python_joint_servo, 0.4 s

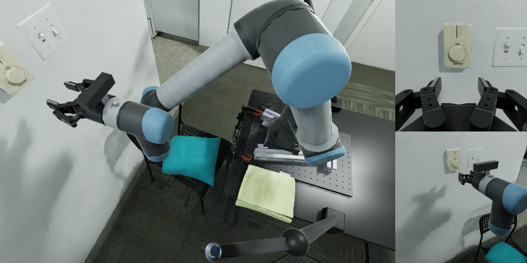R joints -150 -59 98 -217 -119 1, 638 383 443, 100 2 -3, 2 -100 0, 56. Camera 177 589 849, 20 -49 -85, -93 -38 0
arm.servo_j([-2.618, -1.026, 1.705, -3.793, -2.079, 0.009])
arm.gripper.move(0.056)

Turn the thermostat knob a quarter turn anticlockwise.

arm.servo_j([-2.601, -0.990, 1.653, -3.803, -2.102, 0.000])
